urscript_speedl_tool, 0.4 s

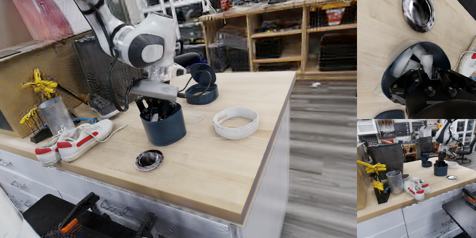R -165 377 717, -32 95 5, -94 -32 15, 27. Camera 431, -10 47 88, 98 21 0

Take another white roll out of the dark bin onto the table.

speedl(in_tool([-0.001, -0.002, -0.069, 0.00, 0.00, 0.00]), a=5)
rq_move(254)
